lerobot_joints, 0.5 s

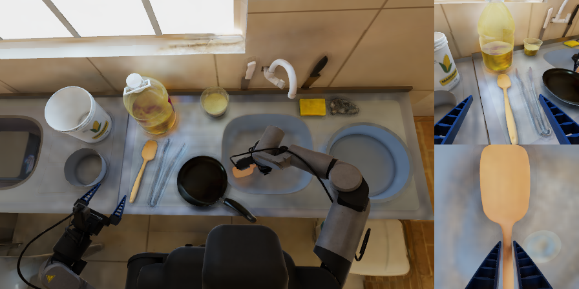R joints -87 -48 90 -87 92 -67 40, 404 -125 -62, 0 0 -100, 93 36 0, 18. L joints 27 22 69 -122 -67 -80 -37, 244 418 166, 89 -36 -26, -37 -93 0, 101. Camera 150 -15 1054, 29 7 -95, 2 -100 -7
{"right_j1.pos": -86.9, "right_j2.pos": -47.6, "right_j3.pos": 90.0, "right_j4.pos": -87.1, "right_j5.pos": 91.5, "right_j6.pos": -67.5, "right_j7.pos": 40.1, "right_grip.pos": 18, "left_j1.pos": 26.7, "left_j2.pos": 22.2, "left_j3.pos": 68.8, "left_j4.pos": -121.8, "left_j5.pos": -66.8, "left_j6.pos": -80.2, "left_j7.pos": -36.7, "left_grip.pos": 100}

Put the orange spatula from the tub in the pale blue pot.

{"right_j1.pos": -94.2, "right_j2.pos": -53.7, "right_j3.pos": 93.0, "right_j4.pos": -90.5, "right_j5.pos": 87.2, "right_j6.pos": -69.8, "right_j7.pos": 37.9, "right_grip.pos": 0, "left_j1.pos": 26.7, "left_j2.pos": 22.2, "left_j3.pos": 68.8, "left_j4.pos": -121.8, "left_j5.pos": -66.8, "left_j6.pos": -80.2, "left_j7.pos": -36.7, "left_grip.pos": 100}
